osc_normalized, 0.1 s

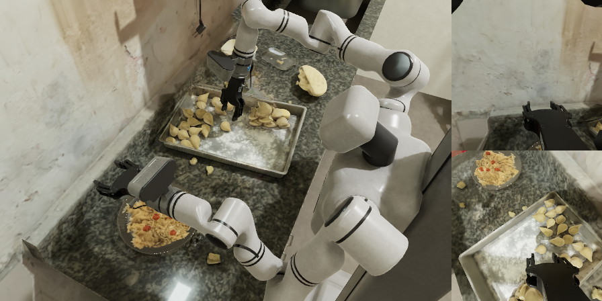R 424 -190 78, 9 18 -98, 88 -47 0, 52. L 529 236 203, 96 -12 -25, -12 -99 1, 62. Camera 67 580 895, 28 -58 -76, -90 -44 0

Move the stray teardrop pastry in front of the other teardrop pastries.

[0.001, 0.002, -0.002, 0.000, 0.000, 0.000, -0.69, 0.000, 0.000, 0.000, 0.000, 0.000, 0.000, -1.00]
